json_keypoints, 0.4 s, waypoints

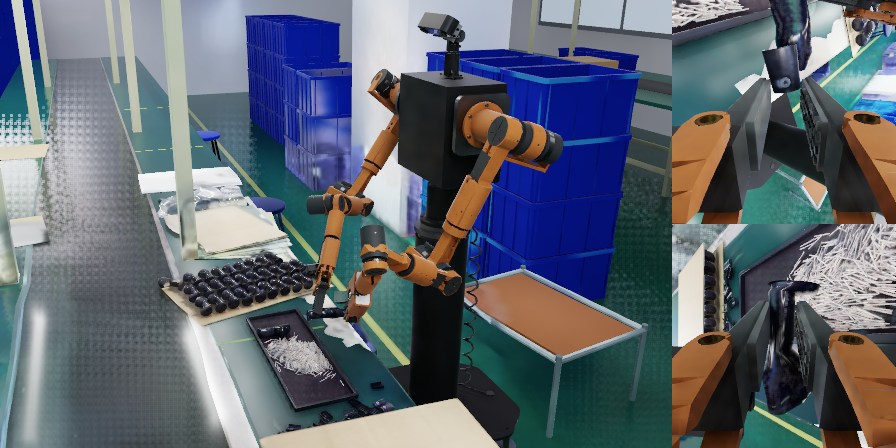R 456 193 113, 42 66 -62, -1 -68 -73, 16. L 391 245 122, -10 -73 -68, -27 -64 72, 20. Camera 940 1679 915, -32 -88 -34, -94 34 0
{"right": {"points": [406.0, 114.0, 187.5, 456.7, 205.4, 125.9, 456.3, 180.7, 99.4]}, "left": {"points": [402.8, 332.6, 203.5, 385.6, 232.8, 136.2, 396.5, 258.1, 107.6]}}

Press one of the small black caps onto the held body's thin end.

{"right": {"points": [406.2, 114.0, 187.6, 456.6, 199.9, 119.9, 456.4, 186.2, 105.3]}, "left": {"points": [406.1, 318.5, 206.5, 391.6, 224.8, 132.2, 397.2, 237.5, 117.8]}}
